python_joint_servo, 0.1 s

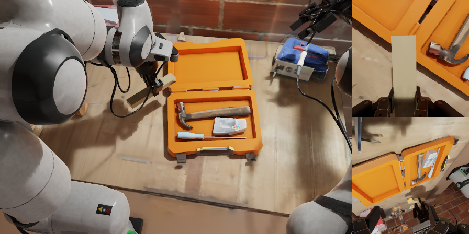R joints -12 54 -3 -49 45 67 83, 651 -233 247, -38 72 -58, -90 -14 41, 79. L joints -1 1 -5 -140 -1 140 40, 472 225 124, -3 -2 -100, -72 -70 3, 34. Camera -107 -6 915, 51 14 -85, 15 -99 -8
right.servo_j([-0.204, 0.950, -0.057, -0.849, 0.782, 1.164, 1.442])
right.gripper.move(0.079)
left.servo_j([-0.024, 0.026, -0.084, -2.442, -0.015, 2.438, 0.700])
left.gripper.move(0.034)

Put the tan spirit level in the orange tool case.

right.gripper.move(0.080)
left.servo_j([-0.075, -0.006, -0.133, -2.478, 0.010, 2.463, 0.699])
left.gripper.move(0.000)
